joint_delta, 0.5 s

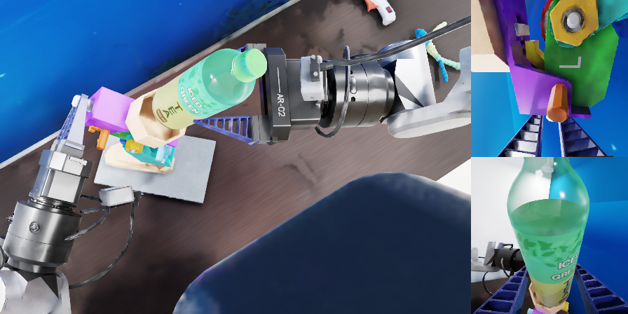R joints -60 -85 94 -118 122 52 84, 363 -81 358, 42 88 21, 87 -46 19, 62. L joints -12 25 -14 -94 136 30 -36, 481 55 273, 66 -74 14, 50 29 -81, 22. Camera 136 6 878, 25 -15 -96, -52 -85 0

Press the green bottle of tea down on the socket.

R509531488520514500497459
